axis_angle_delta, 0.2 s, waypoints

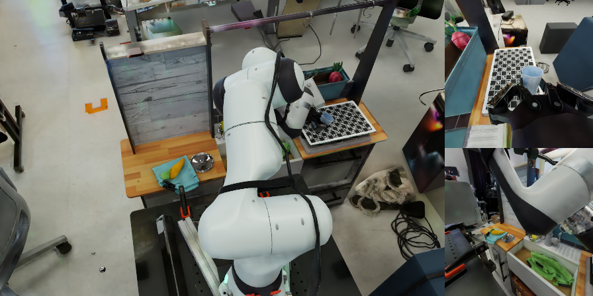R 568 -460 115, -2 -77 -64, -100 1 1, 43. Camera -274 148 1166, 60 -14 -79, -22 -98 0

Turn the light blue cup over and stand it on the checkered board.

position: -0.3 0.6 -1.6; rotation: -0.99 0.07 0.08 13.0; gripper: 0.3
